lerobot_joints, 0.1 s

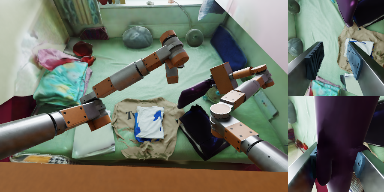R joints 152 -105 -15 -71 -27 90 5, 656 -373 386, 44 37 -82, -71 -41 -57, 30. L joints -140 -120 147 -71 -10 96 20, 565 -116 562, 46 -21 -86, -89 -10 -45, 35. Torso joints 146. Base. Camera 61 0 1022, 61 2 -79, 3 -100 -1
{"right_j1.pos": 151.8, "right_j2.pos": -104.7, "right_j3.pos": -15.3, "right_j4.pos": -70.6, "right_j5.pos": -26.9, "right_j6.pos": 89.9, "right_j7.pos": 4.7, "right_grip.pos": 35, "left_j1.pos": -140.2, "left_j2.pos": -119.8, "left_j3.pos": 147.3, "left_j4.pos": -71.2, "left_j5.pos": -9.5, "left_j6.pos": 96.4, "left_j7.pos": 20.0, "left_grip.pos": 40, "t1.pos": 146.1, "forward.pos": 0.0, "left.pos": 0.0, "turn_left.pos": 0.0}

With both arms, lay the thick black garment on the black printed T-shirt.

{"right_j1.pos": 151.0, "right_j2.pos": -104.6, "right_j3.pos": -15.4, "right_j4.pos": -71.3, "right_j5.pos": -26.2, "right_j6.pos": 90.3, "right_j7.pos": 4.1, "right_grip.pos": 0, "left_j1.pos": -140.2, "left_j2.pos": -119.8, "left_j3.pos": 147.3, "left_j4.pos": -71.2, "left_j5.pos": -9.5, "left_j6.pos": 96.4, "left_j7.pos": 20.0, "left_grip.pos": 40, "t1.pos": 146.1, "forward.pos": 0.0, "left.pos": 0.0, "turn_left.pos": 0.0}
